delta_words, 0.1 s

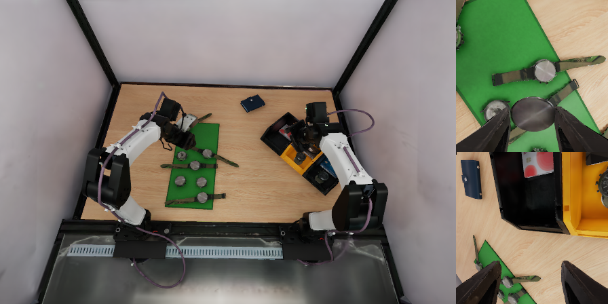R 268 803 533, -23 85 47, 51 52 -68, 53. L -125 848 531, 41 88 25, 81 -22 -55, 39. Camera 972, 3 87 50, 100 -3 0

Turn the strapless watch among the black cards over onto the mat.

R right 59 down 38 near 15 tipnear 17 ccw 3 tipright 20 open 1 L left 48 down 42 near 13 tipnear 13 cw 2 tipleft 21 close 6
